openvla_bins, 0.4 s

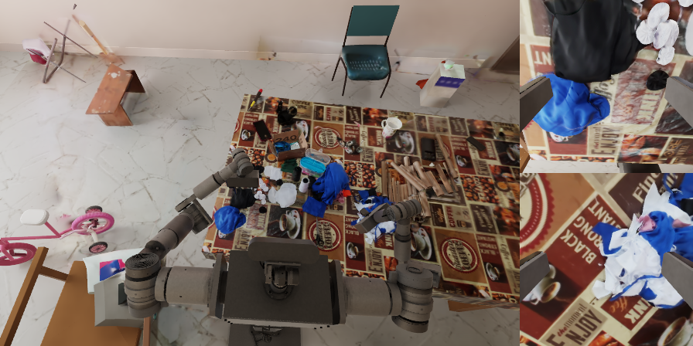R 486 223 1271, 2 26 97, 80 -58 14, 80. L -76 91 1359, 3 56 83, 100 1 -5, 80. Camera 1331, 0 -52 -86

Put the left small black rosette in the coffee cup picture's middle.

128 128 128 128 128 128 255 186 132 122 136 121 128 255
